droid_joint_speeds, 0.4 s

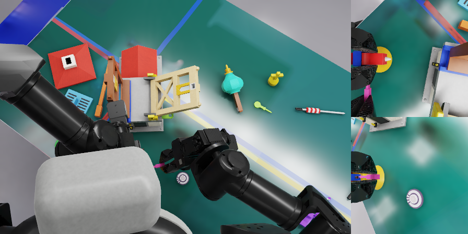R joints -12 -48 46 -137 -160 -45 -72, 239 -62 72, -13 49 -86, -96 -27 -1, 9. L joints 66 170 46 -136 -156 -36 36, 237 30 90, 1 1 -100, 27 -96 -1, 22. Camera 78 -111 1114, 29 2 -96, 6 -100 0

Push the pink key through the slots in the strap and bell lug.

[0.00, 0.03, 0.04, -0.03, 0.05, -0.04, 0.02, 1.00, 0.00, 0.00, 0.00, 0.00, 0.00, 0.00, 0.00, 1.00]
